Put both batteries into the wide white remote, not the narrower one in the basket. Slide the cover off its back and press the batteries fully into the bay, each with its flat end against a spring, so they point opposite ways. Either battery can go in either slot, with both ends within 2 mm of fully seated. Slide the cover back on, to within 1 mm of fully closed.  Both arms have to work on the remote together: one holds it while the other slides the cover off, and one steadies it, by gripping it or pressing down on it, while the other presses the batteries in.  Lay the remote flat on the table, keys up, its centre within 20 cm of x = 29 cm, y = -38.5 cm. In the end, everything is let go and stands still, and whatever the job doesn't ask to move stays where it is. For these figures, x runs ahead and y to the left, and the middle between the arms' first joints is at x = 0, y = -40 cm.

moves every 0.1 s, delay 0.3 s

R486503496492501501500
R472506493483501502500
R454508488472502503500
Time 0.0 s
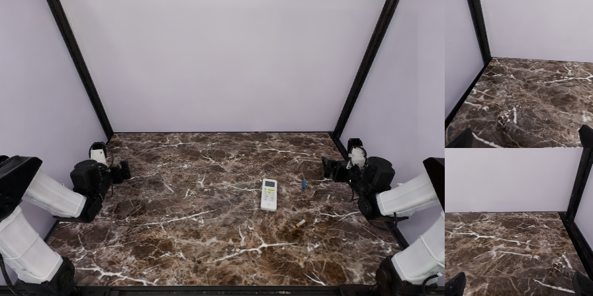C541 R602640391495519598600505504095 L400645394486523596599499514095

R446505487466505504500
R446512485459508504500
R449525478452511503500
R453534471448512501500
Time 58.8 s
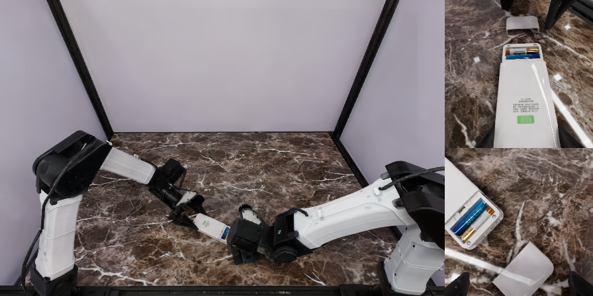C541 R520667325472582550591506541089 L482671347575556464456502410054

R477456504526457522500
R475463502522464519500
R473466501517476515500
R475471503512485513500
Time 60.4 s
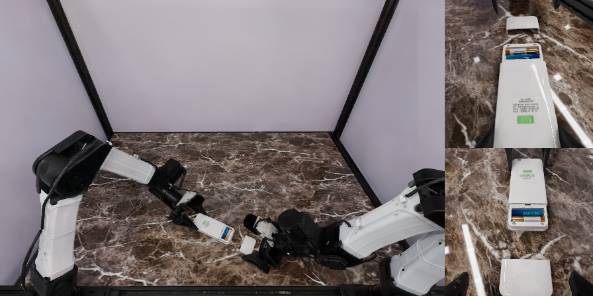C541 R521664326427559534543502590089 L482671347575556464456502410054

hold
R501502499
R501503499
R501503499
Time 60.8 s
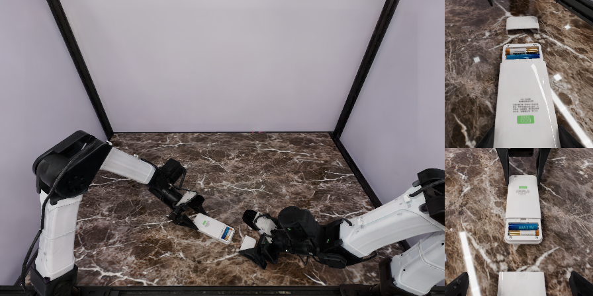C541 R519661327426556537545501589089 L482671347575556464456502410054

R501502499
R501503499
R501503499
R501502499
R501502499
R501502499
R501502499
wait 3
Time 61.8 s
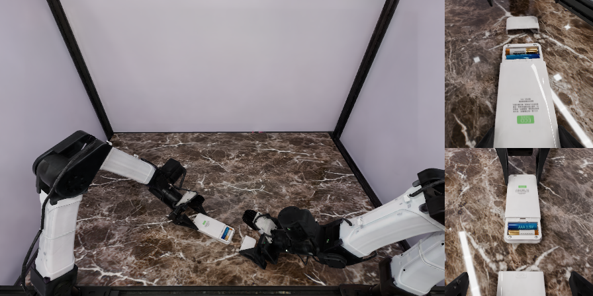C541 R519662327426557536545501589089 L482671347575556464456502410054

R501511499498500497500
R503522500496500494500
R504526500496500492500
R503526499496500493500
R502517500497500495500
R501512500498500497500
R500507501
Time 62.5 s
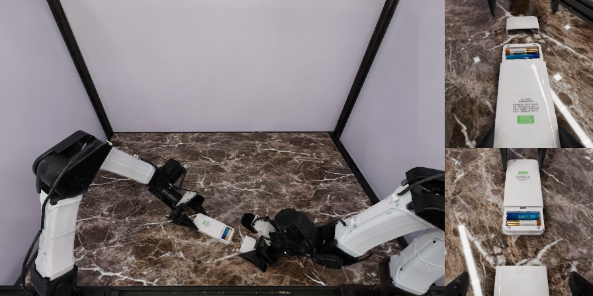C541 R520668327430563535545501589089 L482671347575556464456502410054

R500504501
R500503501
R500502501
R500502501
